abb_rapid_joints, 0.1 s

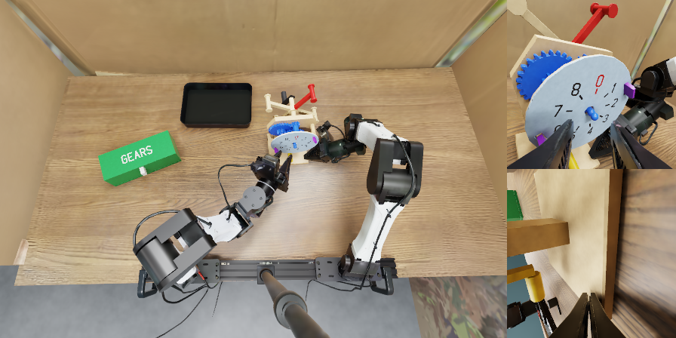R joints -6 130 83 -56 -54 -15, 377 -154 24, -3 81 -58, 3 -58 -81, 0. L joints -52 97 29 69 -20 -16, 314 -52 185, 85 -52 0, -50 -82 28, 31. Camera 33 34 893, 33 1 -94, -1 -100 -1
T_ROB_R: MoveAbsJ [-6.3,129.7,82.7,-55.8,-53.9,-15.0], vmax, fine, tool0;
T_ROB_R: g_MoveTo 0.0;
T_ROB_L: MoveAbsJ [-51.6,97.5,28.8,68.5,-19.9,-16.4], vmax, fine, tool0;
T_ROB_L: g_MoveTo 31.3;

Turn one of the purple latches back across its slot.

T_ROB_R: MoveAbsJ [-5.4,131.4,81.2,-55.1,-49.1,-15.0], vmax, fine, tool0;
T_ROB_R: g_MoveTo 0.4;
T_ROB_L: MoveAbsJ [-60.5,103.3,37.4,65.8,-42.0,-22.0], vmax, fine, tool0;
T_ROB_L: g_MoveTo 31.6;
